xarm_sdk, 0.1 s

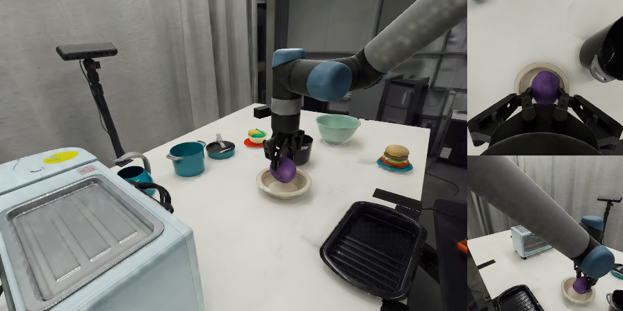R 576 -166 80, 0 0 -100, -39 -92 0, 50. Camera 347 422 430, 50 -73 -46, -84 -54 -5
arm.set_servo_cartesian([576.3, -166.1, 79.8, -179.9, 0.3, -22.9])
arm.set_gripper_position(498)

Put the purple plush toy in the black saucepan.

arm.set_servo_cartesian([577.2, -166.3, 98.5, -179.9, -0.2, -22.8])
arm.set_gripper_position(98)
